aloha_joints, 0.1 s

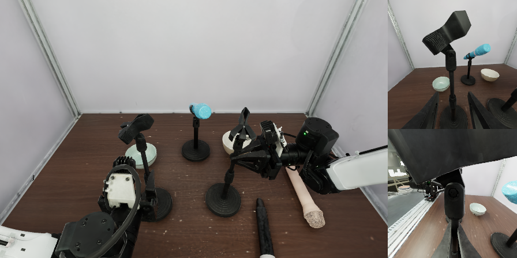R joints 27 96 37 62 -68 0, 254 -97 210, -9 100 2, 99 8 6, 11. L joints -83 86 31 56 -80 2, 199 125 215, 100 -6 -1, -6 -100 -3, 52. Camera -86 8 581, 77 -1 -63, -1 -100 0
[-1.454, 1.496, 0.542, 0.971, -1.394, 0.041, 0.56, 0.471, 1.672, 0.652, 1.087, -1.188, 0.005, 0.11]

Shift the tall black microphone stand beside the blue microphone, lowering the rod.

[-1.454, 1.496, 0.542, 0.971, -1.394, 0.041, 0.56, 0.469, 1.684, 0.642, 1.028, -1.190, 0.007, 0.00]
